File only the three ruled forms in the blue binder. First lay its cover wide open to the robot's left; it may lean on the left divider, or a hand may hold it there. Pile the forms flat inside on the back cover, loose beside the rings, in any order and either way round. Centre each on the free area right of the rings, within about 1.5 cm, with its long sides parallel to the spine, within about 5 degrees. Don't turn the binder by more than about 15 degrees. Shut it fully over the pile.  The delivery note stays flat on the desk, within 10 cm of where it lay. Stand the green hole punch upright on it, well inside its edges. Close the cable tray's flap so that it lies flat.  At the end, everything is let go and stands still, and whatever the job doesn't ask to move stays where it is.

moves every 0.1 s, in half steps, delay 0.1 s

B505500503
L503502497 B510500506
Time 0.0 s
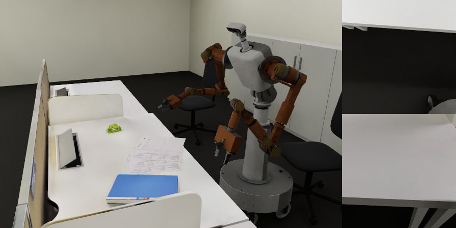C520 R481700812416539463460500591083e616683879 L567695601471595489462500592084e640691621 E500546

L503500497 B515500508
B518500509
B519500510
B519500510
B519500511
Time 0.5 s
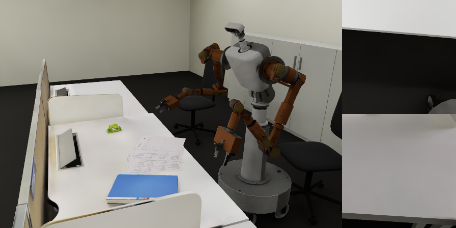C520 R475700806417539461458500591083e609683876 L566695597471595488460500592084e639691619 E500546

B519500511
B519500511
B519500511
B519500510
B519500510
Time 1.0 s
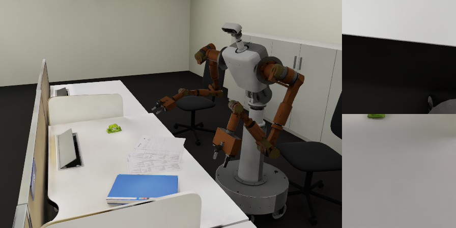C520 R469700798418539459455500590083e601683872 L565695592472595487458500591084e637691616 E500546

B519500510
B519500511
B519501511
B519501511
B519501511
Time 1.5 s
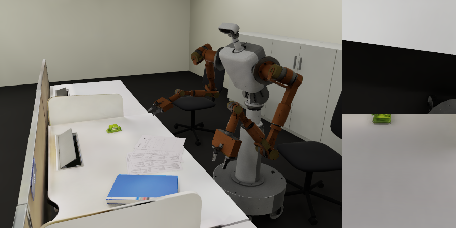C520 R463700792419539457453500588083e593683868 L563695588472595487456500590084e635691613 E500546

B519501511
B519501511
B519501510
B519501510
B519501510
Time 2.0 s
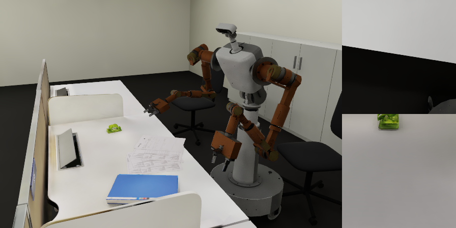C520 R456700784420539455451500587083e584683864 L562695582472595486453500588084e633691609 E500546

B519501511
B519501511
B519501511
B519501511
B519501511
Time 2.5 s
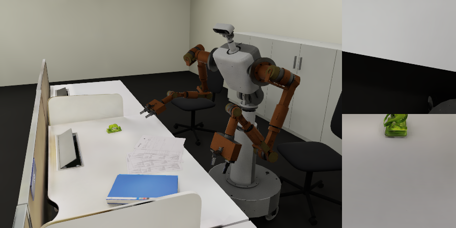C520 R450700777421539453449500586083e576683859 L561695578473595485451500587084e631691606 E500546

B519501510
B519501511
B519501511
B519501511
B519501511
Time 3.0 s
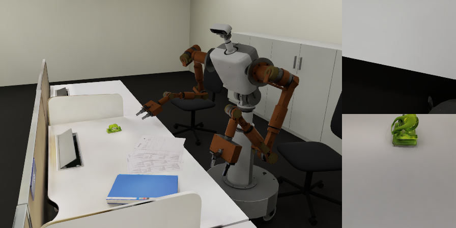C520 R444700768422539451447500585083e568683854 L560695572473595484449500586084e629691603 E500546

B519501510
B519501510
B519501510
B519501510
B519501511
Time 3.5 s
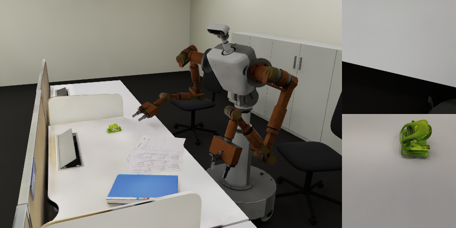C520 R439700761423539449445500583083e561683850 L559695568474595484447500585084e628691600 E500546

B519501511
B519501511
B519501511
B514501508
B510501505
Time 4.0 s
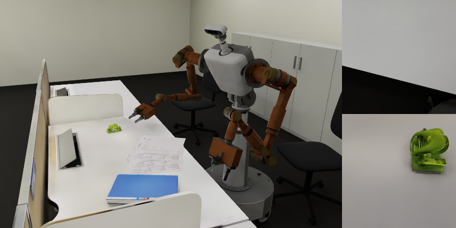C520 R433700751425539447442500582083e553683845 L559695562474595483444500583084e627691597 E500546

B505500502
hold
hold
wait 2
R477474491507502486500
R451450483516504472500
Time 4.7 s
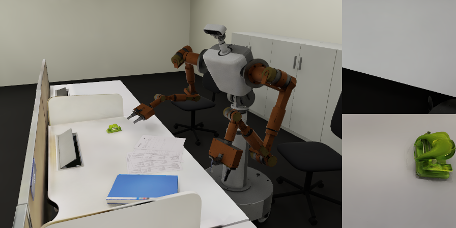C520 R431699750427545448442501582083e543685838 L558695561474595483444500583084e626691596 E500546

R438430477518506471500
R438432477519506469500
R438430477518506471500
R438430477518506471500
R461456486509504484500
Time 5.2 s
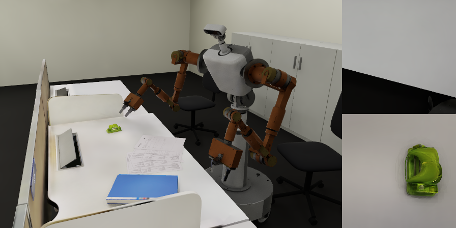C520 R418685745441571461447502585083e508695814 L558695561474595483444500583084e626691596 E500546

R486478493
hold
hold
hold
R494510501503500495500e490498498
R483532503510502485500e468492487
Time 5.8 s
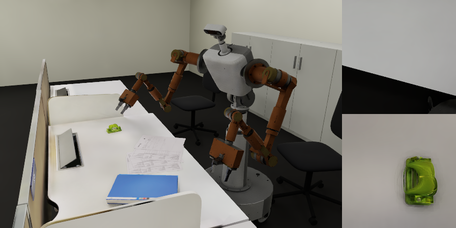C520 R414682743445575464447502585083e491692804 L560695561474595483444499583084e627691596 E500546

R469550505517504473500e443482477
R463560511522504464500e421472470
R465556519526506459500e414464467
R470544526527508458500e412458466
R478526528525508461500e418458470
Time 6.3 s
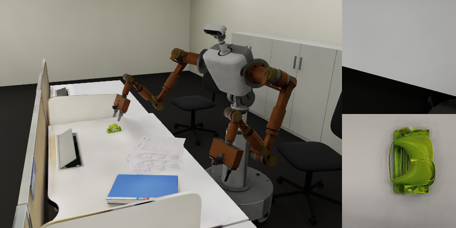C520 R407696746469593481452502587083e477687799 L559695561474595483444499583084e627691596 E500546

R485510526519508469500e436462477
R491502516511506481500e461476485
R495500507503502492500e485490494
hold
hold
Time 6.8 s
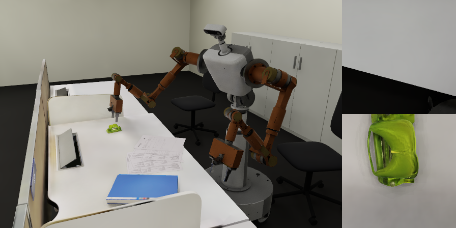C520 R404698750487599493456501590083e465680794 L559695561474595483444499583084e627691596 E500546

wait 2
R494526488502494501500
R486554478502490501500
R491542484501492498500
R499536494
R498542499
